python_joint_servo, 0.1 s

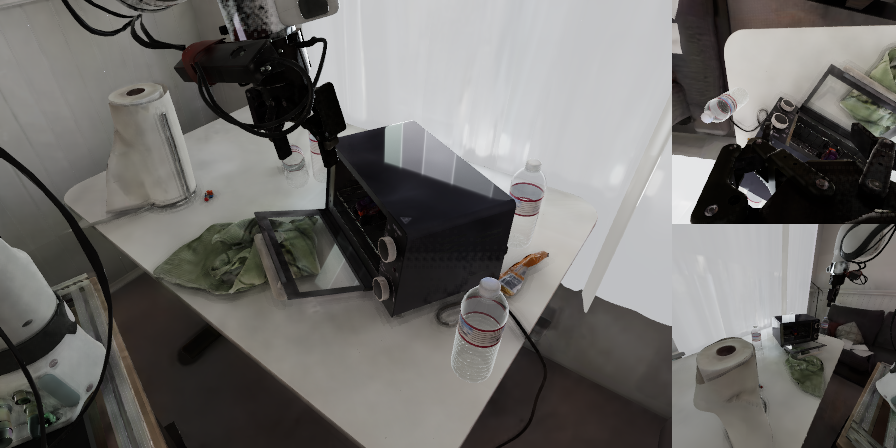R joints -6 -28 -6 -147 -15 127 -16, 407 -125 337, 8 -18 -98, -22 95 -20, 86. Camera 155 -573 634, 42 66 -62, 81 -58 -6
arm.servo_j([-0.109, -0.481, -0.106, -2.565, -0.268, 2.212, -0.282])
arm.gripper.move(0.086)

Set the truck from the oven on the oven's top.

arm.servo_j([-0.050, -0.471, -0.165, -2.665, -0.170, 2.437, -0.331])
